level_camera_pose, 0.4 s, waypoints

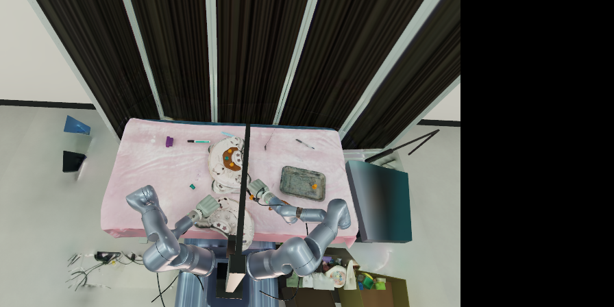R 150 1311 509, -31 92 -22, -58 0 81, 16, tips -18 97 114, -36 116 137, -40 79 98, -50 82 79, -68 78 74. L -61 1307 424, 10 99 1, 74 -9 67, 36, tips -10 90 119, 6 123 141, 15 78 86, 28 81 72, 46 79 68. Camera 1382, 2 86 51, 100 -3 0
R537828377469592478442500581016t500500500i500500500m500500500r500500500l500500500 L485827356510599501574491567036t500500500i500500500m500500500r500500500l500500500

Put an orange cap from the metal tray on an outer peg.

R507825360482592466412500547008 L466828383485597519572497569034
